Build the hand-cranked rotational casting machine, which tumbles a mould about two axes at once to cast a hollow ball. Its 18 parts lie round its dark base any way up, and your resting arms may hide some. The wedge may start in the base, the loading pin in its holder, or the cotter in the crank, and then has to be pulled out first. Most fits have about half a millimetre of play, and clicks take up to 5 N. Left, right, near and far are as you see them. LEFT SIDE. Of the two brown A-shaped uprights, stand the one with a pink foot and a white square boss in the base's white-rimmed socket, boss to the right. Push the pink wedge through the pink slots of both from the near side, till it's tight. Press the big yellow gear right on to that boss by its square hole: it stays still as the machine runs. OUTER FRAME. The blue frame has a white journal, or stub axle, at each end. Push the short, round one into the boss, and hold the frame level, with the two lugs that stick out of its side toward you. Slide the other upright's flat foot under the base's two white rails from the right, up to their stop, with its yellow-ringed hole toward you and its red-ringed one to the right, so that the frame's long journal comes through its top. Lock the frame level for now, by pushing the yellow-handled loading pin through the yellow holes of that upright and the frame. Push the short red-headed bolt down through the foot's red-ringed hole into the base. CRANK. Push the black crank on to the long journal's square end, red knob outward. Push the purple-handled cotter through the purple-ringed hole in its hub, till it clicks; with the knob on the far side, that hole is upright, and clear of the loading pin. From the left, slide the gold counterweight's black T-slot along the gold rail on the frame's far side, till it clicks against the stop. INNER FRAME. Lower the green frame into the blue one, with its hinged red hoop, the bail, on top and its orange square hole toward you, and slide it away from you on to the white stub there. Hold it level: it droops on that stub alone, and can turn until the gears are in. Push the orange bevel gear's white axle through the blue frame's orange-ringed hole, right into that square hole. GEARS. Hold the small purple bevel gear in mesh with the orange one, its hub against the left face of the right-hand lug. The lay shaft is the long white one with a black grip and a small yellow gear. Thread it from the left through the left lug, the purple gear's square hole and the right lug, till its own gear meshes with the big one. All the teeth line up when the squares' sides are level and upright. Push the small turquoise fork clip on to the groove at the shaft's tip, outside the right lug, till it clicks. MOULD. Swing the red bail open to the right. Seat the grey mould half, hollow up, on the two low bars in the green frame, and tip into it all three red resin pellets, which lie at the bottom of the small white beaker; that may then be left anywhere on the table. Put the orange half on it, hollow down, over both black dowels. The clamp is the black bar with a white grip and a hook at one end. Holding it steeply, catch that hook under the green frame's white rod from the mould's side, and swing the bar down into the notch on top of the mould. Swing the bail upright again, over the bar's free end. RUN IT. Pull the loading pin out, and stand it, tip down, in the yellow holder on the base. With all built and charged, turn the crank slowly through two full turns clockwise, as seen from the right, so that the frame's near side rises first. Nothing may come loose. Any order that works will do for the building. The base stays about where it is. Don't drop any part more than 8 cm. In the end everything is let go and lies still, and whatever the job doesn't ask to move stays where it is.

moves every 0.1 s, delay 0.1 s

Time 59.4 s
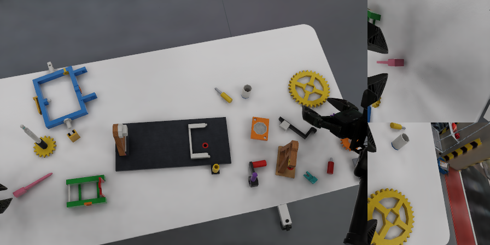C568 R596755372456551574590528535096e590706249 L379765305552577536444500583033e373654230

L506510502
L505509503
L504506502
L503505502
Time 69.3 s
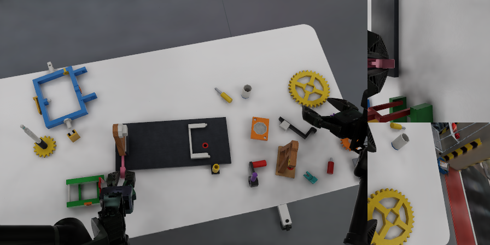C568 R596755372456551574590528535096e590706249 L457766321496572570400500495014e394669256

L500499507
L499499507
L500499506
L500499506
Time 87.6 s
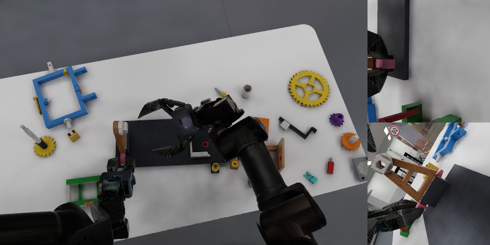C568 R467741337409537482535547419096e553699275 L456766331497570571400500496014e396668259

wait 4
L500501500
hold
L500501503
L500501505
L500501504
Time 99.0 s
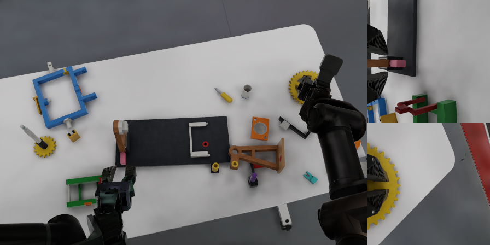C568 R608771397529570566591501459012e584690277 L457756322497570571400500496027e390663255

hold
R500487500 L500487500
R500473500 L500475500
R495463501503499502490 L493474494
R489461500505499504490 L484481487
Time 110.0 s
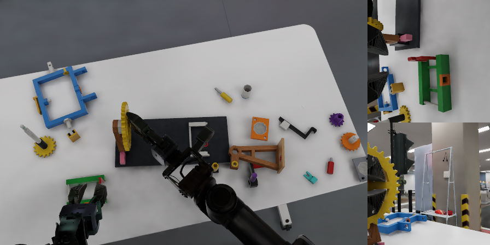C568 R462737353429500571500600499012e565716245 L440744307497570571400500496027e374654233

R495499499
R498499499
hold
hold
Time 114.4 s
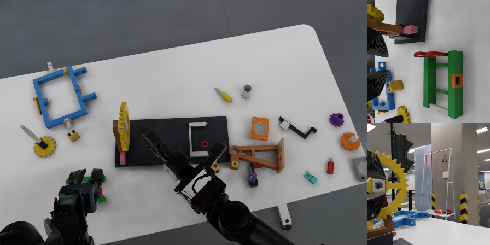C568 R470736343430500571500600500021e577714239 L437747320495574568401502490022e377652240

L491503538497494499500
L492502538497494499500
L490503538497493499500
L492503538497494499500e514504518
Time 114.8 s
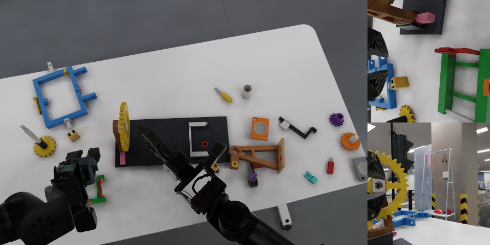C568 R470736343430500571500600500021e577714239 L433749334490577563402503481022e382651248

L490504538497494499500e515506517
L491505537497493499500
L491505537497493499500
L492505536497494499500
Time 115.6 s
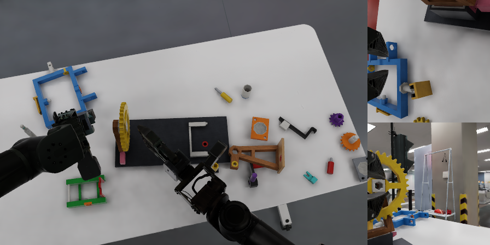C568 R470736343430500571500600500021e577714239 L426754360483582554406503466022e397654263

L497506514499498499500
L497504510
L498505506
L499507504
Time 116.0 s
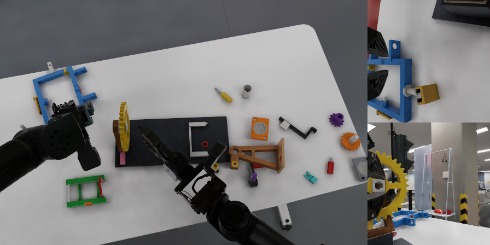C568 R470736343430500571500600500021e577714239 L424755365483583553407504464022e401656266

L499508503
L499508503
L499508503
L499507503
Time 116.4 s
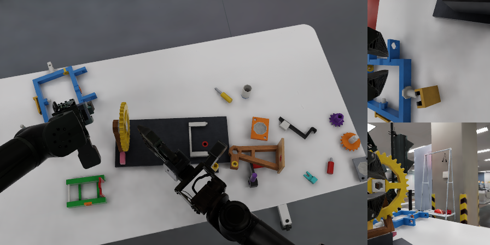C568 R470736343430500571500600500021e577714239 L424758367483583554407504464022e403657267

L499505501
L500502500
L500502499
hold
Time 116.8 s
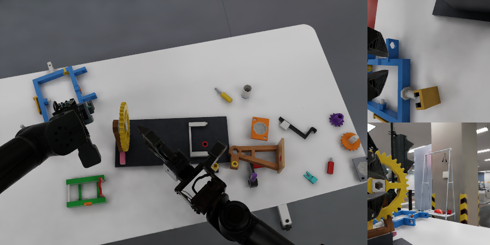C568 R470736343430500571500600500021e577714239 L423759368483583553407504464022e404658268

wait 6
L500506505
L499512509
L497515510
L496514510
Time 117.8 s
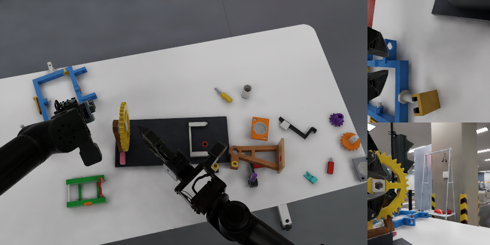C568 R470736343430500571500600500021e577714239 L423762370483583553407504464022e407660269

L497509507
L497508505
L497508505
L498507503
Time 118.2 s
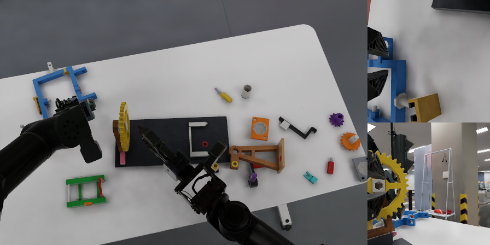C568 R470736343430500571500600500021e577714239 L422766373483583553407504464022e411663271

L498505503
L498505504
L498506504
L498505503
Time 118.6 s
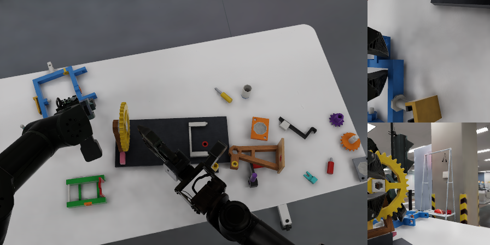C568 R470736343430500571500600500021e577714239 L422768375483583553407504464022e414665272

L499505502
L499504503
L499503501
hold
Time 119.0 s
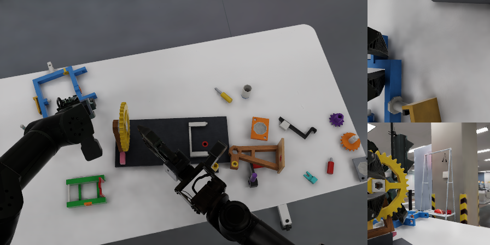C568 R470736343430500571500600500021e577714239 L422770376483583553407504464022e417667272

L499500500500500501483
L499500500500500501483
L500499500500500500489
L500499501500500500492
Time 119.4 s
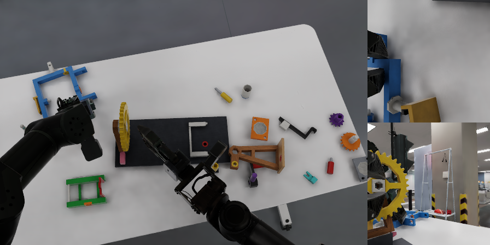C568 R470736343430500571500600500021e577714239 L422771375483583553407504464014e417667272

L500500501500500500492
L499500500500500500492
L500499500
hold
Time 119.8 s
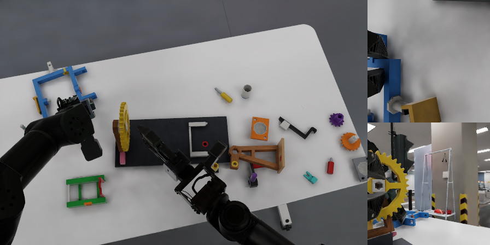C568 R470736343430500571500600500021e577714239 L421771376483583553407504464014e417667273

hold
hold
R503495499502500496505
R507491499504501491505
R509486498506501486500
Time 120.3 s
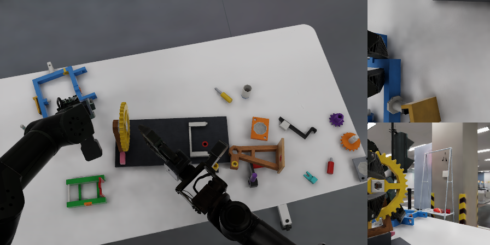C568 R471735344430502572505600502023e579714239 L421771375483583553407504464014e417667272

R509484496507500483500
R509482496507499482500
R508483497507499482500
R508482498508498483500
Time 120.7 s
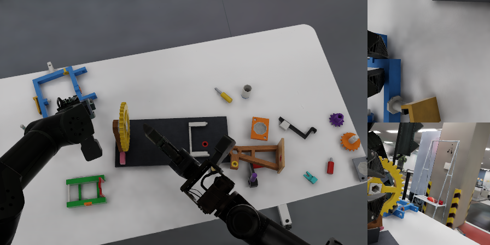C568 R476731343433513573530595511025e586711241 L421771375483583553407504464014e417667272

R508484498508498482500
R510487498508497481500
R509488497507497482500
R511491498507497482500e514488507 L500486500
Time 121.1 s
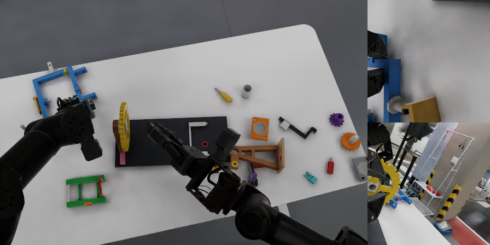C568 R480726342435522573553582522025e593706245 L421770375483583553407504464014e417666272

R510491497507496482500e514488508 L500472500
R510493499506497485500 L501462502
R508492500505497488500 L503461501
R507495499504496488500 L504462500500502500490
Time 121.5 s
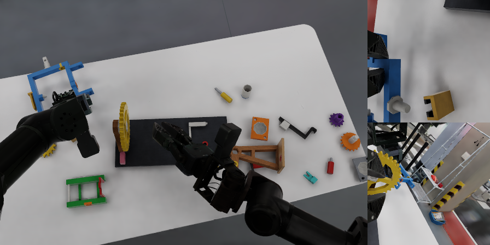C568 R485724341438531572569565531025e598701248 L421760375482583553407503464014e411660272

R504496500503497492500 L503475500
R504496500504498492500 L503474499501502499490e486490494
R505498498504497489500 L503470495e483488492
R507496499504496488500 L505462497501502499490
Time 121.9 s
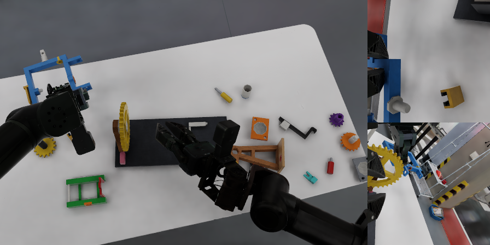C568 R487723341440536572576554537025e601697251 L422749374483583553406503466014e406653270

R505496501503498493500 L505473499
R504496500503498493500 L505475495500503500490
R505499498503496489500 L505472490499504500490
R507496500504496488500 L507463492501505500490
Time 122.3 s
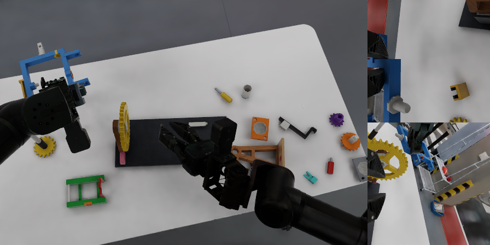C568 R489723340442541571581542542025e603693254 L423737371485584553405503469014e400647267

R505496501503498493500 L505475496501503500490
R504497499503497493500 L507479490500505499490
R506499498503496489500 L509477481500508500490
R507496500504495488500 L511470480501509500490
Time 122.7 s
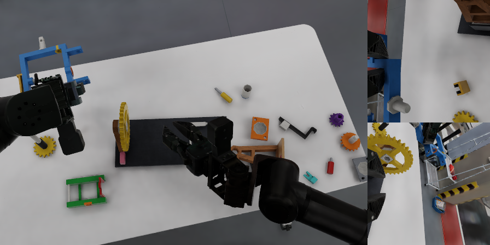C568 R492722340445545570583529547025e605689257 L426727367489584554403503476014e396642263

R503496500503497493500 L509480488501506500490
R504497500502497493500 L508483485500507500490
R506499498502495490500 L510483476500510500490
R508496501504495488500 L513478474501512500490
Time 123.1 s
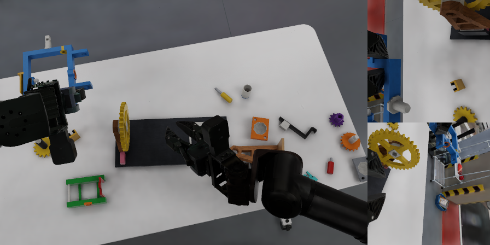C568 R494722339447550568583516553025e606686260 L430719360495584555401503487014e390637258

R504497501503497492500e499497504 L510485483501508500490
R503497500502496493500e499497505 L510487482500508499490e489499487
R506498499503495490500 L512487474500511500490
R507496500503494489500 L515485472501513499490
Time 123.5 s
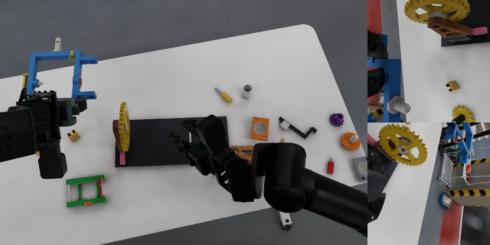C568 R497722339450555567581503558025e606683262 L434713350503584555400503501014e385634251

R507497500503494488500 L517486471500514499490
R508497500504493487500 L515487470500515500490
R506497500503494489500 L513490476501512500490
R506497500503493488500 L513492476501513500490
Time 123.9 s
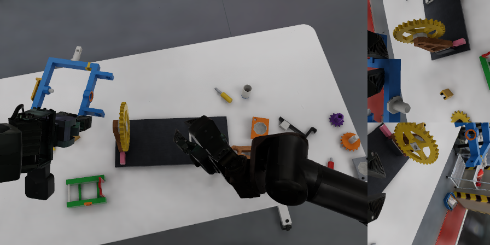C568 R500722339454560565575487565025e606679266 L440708339514584553402504520014e380633244

R508497500503492486500 L516493471500516500490
R505496500502493490500 L512494478500512500490
R504496500502493490500 L512495478501512500490
R508499499503491486500 L514496472500515500490
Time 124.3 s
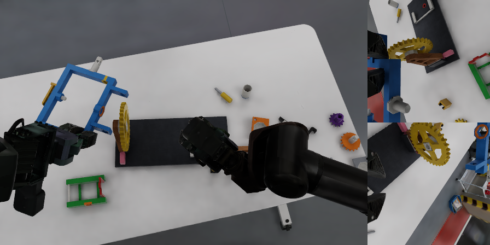C568 R503722338458566563564473572025e605675271 L446706329524583550408503539014e378632239

R504497501502493491500 L511497478500511500490
R505496501502493491500 L511497480501512500490e495506493
R508499499502490486500 L515499472500517500490e495507492
R504497500502493490500 L512500480499511499490
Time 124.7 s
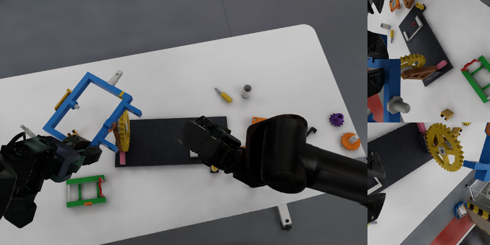C568 R507722337462571559550462578025e603672275 L451705319533583544417503556014e376633235

R504496500502492491500 L512501481500511500490
R508499499501489487500 L515503473500516500490
R506497501502493491500 L512502479500511500490
R505496501502493491500e498478510 L511503480500511500490
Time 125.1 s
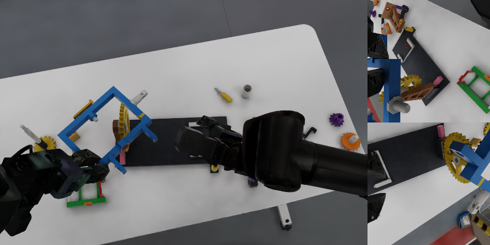C568 R509722337466576556533454582025e601666279 L457705309541584537429504571014e375634233

R508500498501489487500e498470512 L515505474500517500490
R512497501502487484500 L519508467499519500490
R512498499501486484500 L519509469500519500490
R511498499500486485500 L519513470500519499490
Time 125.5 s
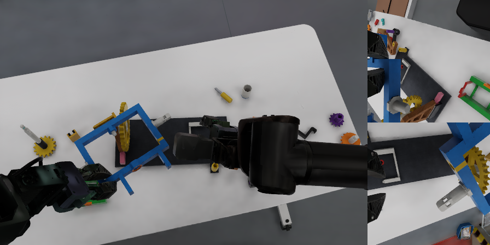C568 R512722336472581552511449585025e600657283 L463707299548584526448503585014e374635232

R511498499500486485500 L519516470499519499490
R507498501501492491500 L512512480499511500490
R506499500501493492500 L512516483499510500490
R507500499500489490500e497469502 L515522482500514500490
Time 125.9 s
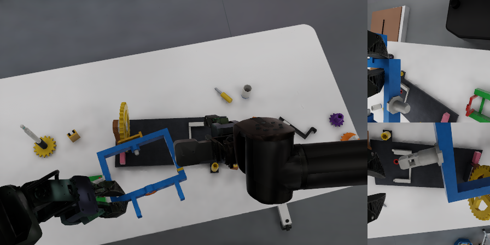C568 R516722336478585548489449585025e600646285 L469712291553583516467503595014e374637232

R506499500500490491500e498470501 L514522479498512500490
R509498502500492492500 L511525483498509500490
R507499500499491492500 L510531487499509500490
R509499500500491491500 L510537484498509500490e504521510
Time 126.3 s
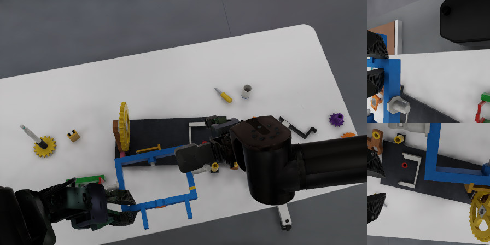C568 R518722335482588544471453583025e599637285 L474721285554584508483502599014e375640236

R506499501500494494500 L506524489498506499490e502516505
R505500500499494494500 L504524493498503499490
R506499501499492493500 L502531499
R507499501499490492500 L501539496498501500490
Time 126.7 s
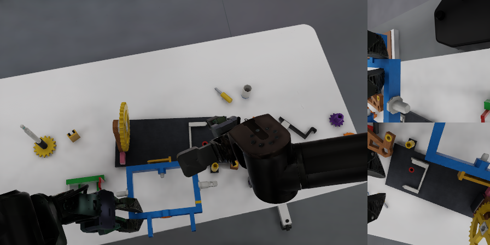C568 R521723334486590540458458580025e598631284 L476732283555583504490502600014e376646238

R506499502500494495500 L501526496
R507499502500494495500 L500527497
R507500500499492493500 L501532500
R508500501498491492500 L499540498
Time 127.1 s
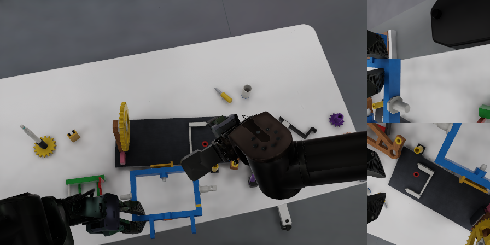C568 R523723334489592538446463575025e598626284 L477743283555583503491502600014e378651241

R505499502499494495500 L500526497
R506499503499494495500 L499526498
R506500500498491493500 L501532501
R508500501499490492500 L499540499
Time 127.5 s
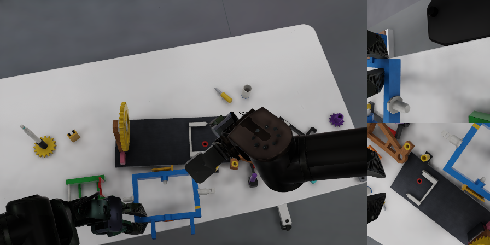C568 R525723333493594534434470569025e597622283 L477755284555583503491503600014e379656243

R506499502499494495500 L499527497
R508500501498491494500 L499521498
R510500501497486491500 L501521500
R508500502498492493500 L500516498
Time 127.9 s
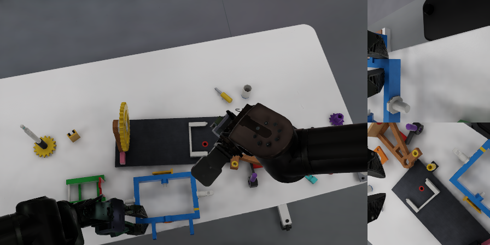C568 R528724333498595530422480559025e596619282 L476765284555583502491503600014e382661245

R508500503498492494500 L500507497
R509501500496486492500e498497500
R513501501495484490500
R512502502494484490500
